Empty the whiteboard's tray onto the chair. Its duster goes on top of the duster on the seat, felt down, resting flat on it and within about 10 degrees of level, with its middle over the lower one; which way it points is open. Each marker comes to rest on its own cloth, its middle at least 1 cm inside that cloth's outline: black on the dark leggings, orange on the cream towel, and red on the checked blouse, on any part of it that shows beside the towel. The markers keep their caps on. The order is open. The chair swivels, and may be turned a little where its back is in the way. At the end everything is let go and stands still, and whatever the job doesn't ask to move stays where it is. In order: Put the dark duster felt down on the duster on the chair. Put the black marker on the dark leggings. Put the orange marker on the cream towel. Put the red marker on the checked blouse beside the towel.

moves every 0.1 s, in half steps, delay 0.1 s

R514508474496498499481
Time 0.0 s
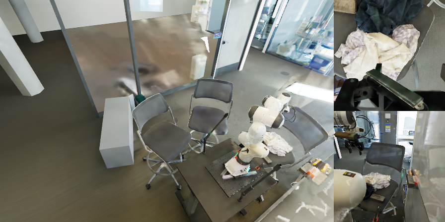C541 R765784539506599511463492593088e675689454

R526514448494496500481
R536520425489494500484
R543524408487492500494
R543524401485490501500
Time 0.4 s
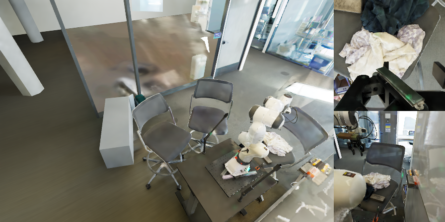C541 R768786534506599509462494592069e676689453

R540524405487490500500
R540524405485490501500
R540524405485490501500
R538522407485490501500
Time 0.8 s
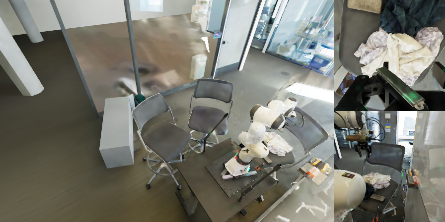C541 R775790521506600503459499591069e677689453

R538522405485490501500
R538522405485490501500
R535522410487490500500
R526516431489492500500
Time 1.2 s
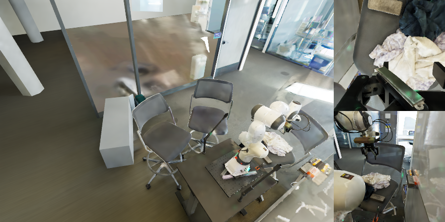C541 R781793508506600497455505589069e679689453

R522514443492492501500
R520512450491492499500
R519510453493492498500
R520510454493494498500
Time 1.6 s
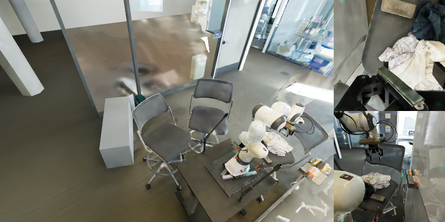C541 R784795501505600494453508588069e680689453

R518508462496494499500
R515508467496494499500
R514508469496496499500
R515506471495496498500
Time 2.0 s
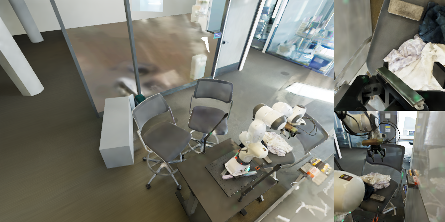C541 R785796496505600492452510587069e681689453

R515506471497496497500
R516504473497496497500
R513504478
R511502483
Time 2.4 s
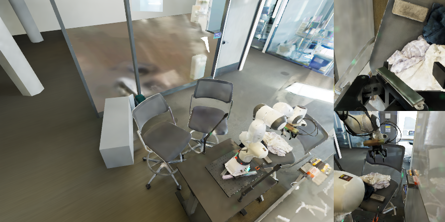C541 R787797494505599490451511587069e681689453

R509502488
R509502488
R509502488
R507502489
R505502492
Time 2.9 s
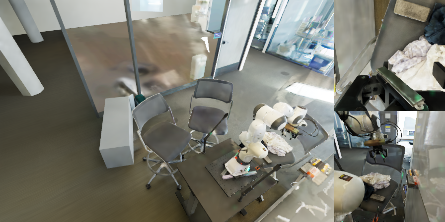C541 R787797493505599490451512586069e682689453

R502502493
R501500497
hold
hold
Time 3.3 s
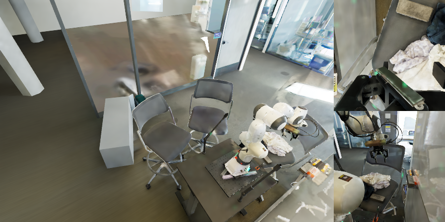C541 R788797492506599490450512586069e682689453

hold
R513512478497500499500
R528524456494498496500
R539536437492500496500
R546544428490500497500
R550546426490500497500
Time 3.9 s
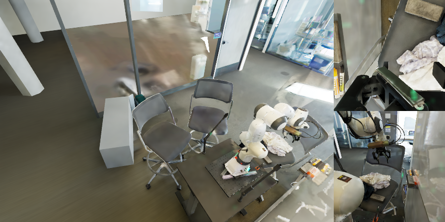C541 R791800486509599487450516585069e683689454

R549546429490500497500
R549546431492500495500
R549546431492500495500
R549544431492500495500
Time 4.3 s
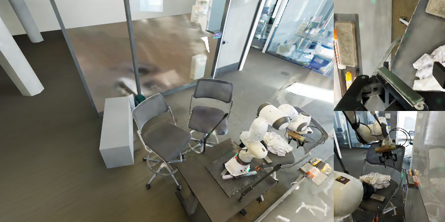C541 R798806476511598482450521584069e689689455

R549544429490500495500
R550544428490500495500
R553542429490500495500
R556542431490502495500
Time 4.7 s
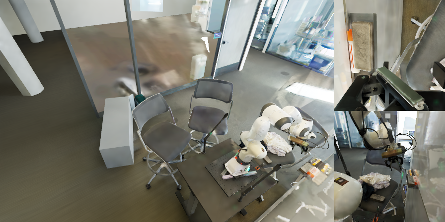C541 R804812465514596477450527583069e695690456

R559542429490502495500
R560542431492504495500
R563546432492504495500
R559548436492506496500
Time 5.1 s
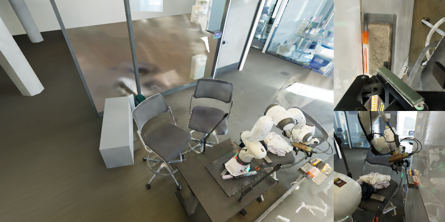C541 R811819453517595473449532580069e704691456

R554546444494506496500
R545534460495506498500
R539530467497506497500
R535524472497506497500
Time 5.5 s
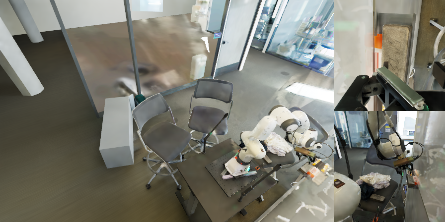C541 R816825444518594471450534579069e712694456

R532522476497506497500
R530520476497506497500
R527516480499506496500
R525514480499506496500
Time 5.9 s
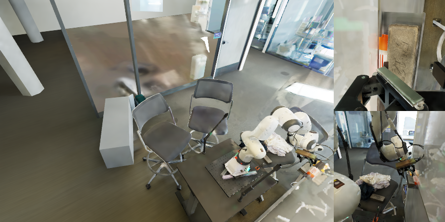C541 R818829441518594470450535579069e716696456

R523512481499506496500
R523512481
R524512483
R520508486
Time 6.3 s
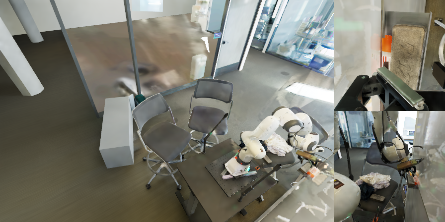C541 R820831439519594470450535579069e718697455

R517506489
R516502492
R515500494
R515498494
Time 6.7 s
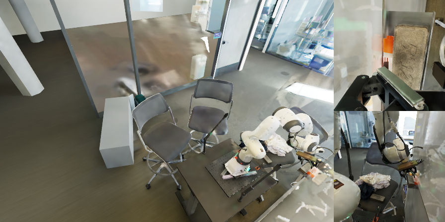C541 R820832439519594470450535579069e719697455

R515498494
R513500495
R508502497
hold
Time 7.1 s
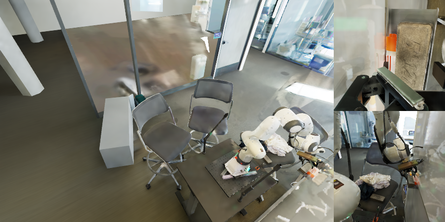C541 R822832438519593469452536580069e720698455

hold
hold
hold
R498496501
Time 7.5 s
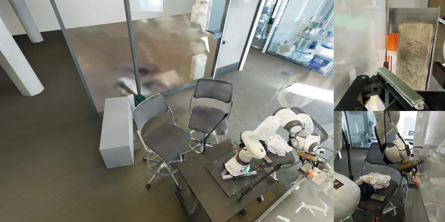C541 R822832438519593469453536580069e721698456

R496496501
R496496501
R496498501
R496498501
R496498499
R496498499
R496498499
R501518496
R504540492
R504540492
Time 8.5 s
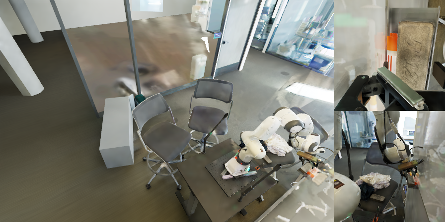C541 R822832438519593469452537580069e721698456

R507548495
R511550500
R514546503
R514544503
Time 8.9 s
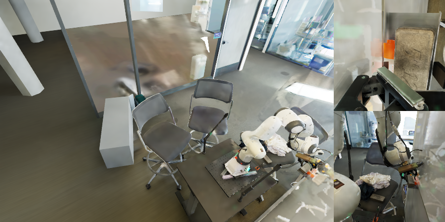C541 R821838436517593468452536580069e724700456

R516540503
R516536503
R516526503
R512524504
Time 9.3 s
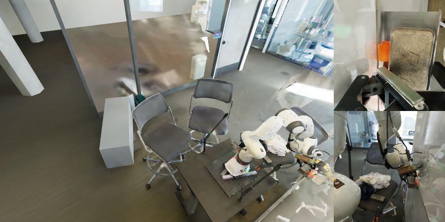C541 R821841437518593468452537580070e727701457

R510526505
R510526509
R507526512
R504524518
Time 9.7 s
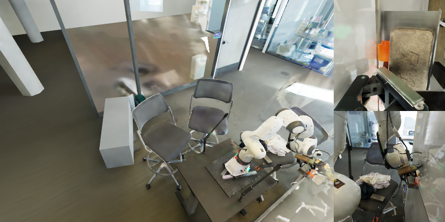C541 R821841437518593468453537580070e727702457

R501522521
R501520519
R501520519
R501520519
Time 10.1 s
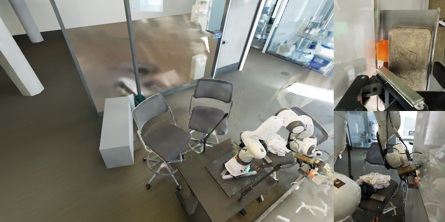C541 R821841437518593467453537580070e727702457

R500520517
R500520517
R500520517
R498520518
R498520518
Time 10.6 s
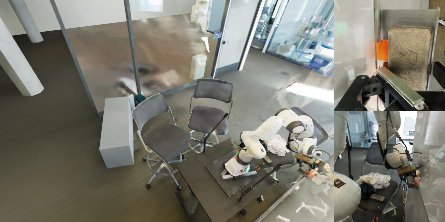C541 R822842437518593467453538580070e727702457

R498520518
R498520518
R498520518
R498520518
R498520518
R498520518
R494510517
R488500519
R488490519
R487480522
R485474523
R485466523
R484470521
R483476519
R481482513
